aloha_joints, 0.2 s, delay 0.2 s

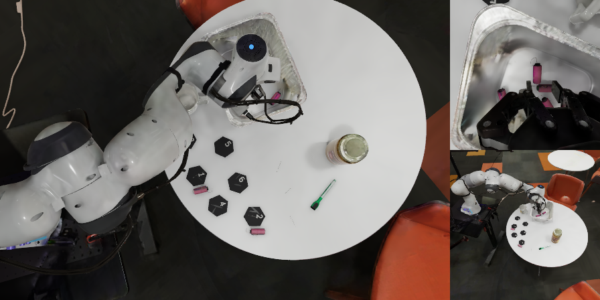R joints -5 62 29 -75 -34 129 5, 706 203 84, 0 0 -100, -45 89 0, 41. Camera 564 -71 1207, 2 9 -100, 96 -28 0
[-0.092, 1.077, 0.512, -1.316, -0.585, 2.247, 0.088, 0.47]

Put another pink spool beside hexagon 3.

[-0.077, 1.124, 0.494, -1.292, -0.595, 2.275, 0.091, 0.45]
